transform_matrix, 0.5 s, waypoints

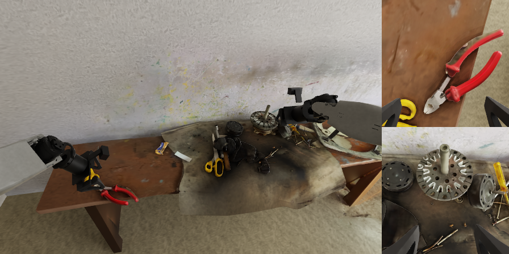R 750 -327 196, 66 8 -74, 11 -99 0, 59. L 542 394 93, 17 -35 -92, -91 -41 -1, 89. Base. Camera 154 61 693, 74 0 -67, 0 -100 0
right matrix: 0.740 0.111 0.663 0.750 0.081 -0.994 0.076 -0.327 0.667 -0.003 -0.745 0.196; gripper: 0.059
left matrix: 0.371 -0.914 0.167 0.542 -0.844 -0.406 -0.351 0.394 0.389 -0.011 -0.921 0.093; gripper: 0.089
base: 0.000 0.000 0.000

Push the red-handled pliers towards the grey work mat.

right matrix: 0.741 0.109 0.662 0.750 0.079 -0.994 0.076 -0.327 0.667 -0.004 -0.745 0.196; gripper: 0.060
left matrix: -0.133 -0.990 -0.044 0.534 -0.926 0.140 -0.351 0.387 0.354 -0.006 -0.935 0.095; gripper: 0.090
base: 0.000 0.000 0.001
